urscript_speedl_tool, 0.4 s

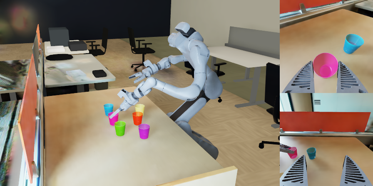R -64 627 2044, -87 36 -33, -36 0 93, 119. L -189 781 1680, -65 71 27, 39 0 92, 79. Camera 864, 0 34 94, 100 0 0

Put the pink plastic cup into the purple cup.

speedl(in_tool([-0.005, -0.016, 0.040, 0.09, -0.07, -0.03]), a=5) # right
rq_move(3) # right
speedl(in_tool([0.029, -0.003, -0.049, 0.00, 0.00, 0.00]), a=5) # left
rq_move(95) # left
